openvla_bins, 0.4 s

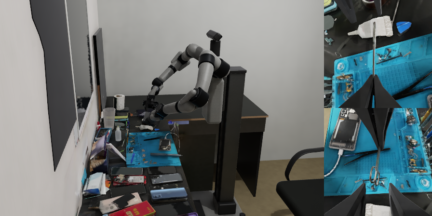R -78 45 2047, -1 90 -43, -99 -6 -10, 30. L -80 101 1977, -21 40 89, 94 34 7, 1. Camera 872, 0 -94 -34

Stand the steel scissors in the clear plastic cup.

112 129 114 119 117 152 88 112 133 113 139 120 107 0
